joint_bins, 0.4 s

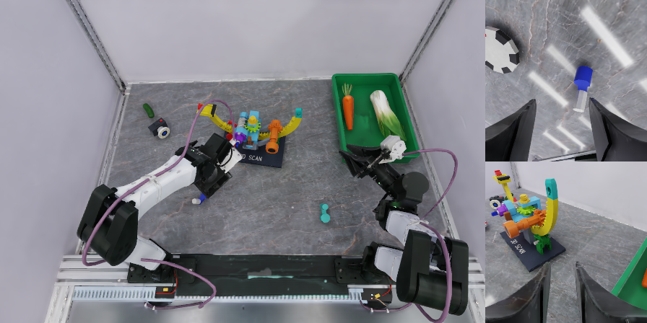R joints -14 65 11 70 -53 12, 295 -234 202, 75 64 15, 65 -76 0, 24. L joints -34 85 56 -46 -14 15, 249 191 80, 34 4 -94, -69 -67 -28, 57. Camera -149 24 948, 48 4 -88, 1 -100 -4

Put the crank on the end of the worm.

128 128 128 128 128 128 77 142 138 132 121 149 128 180
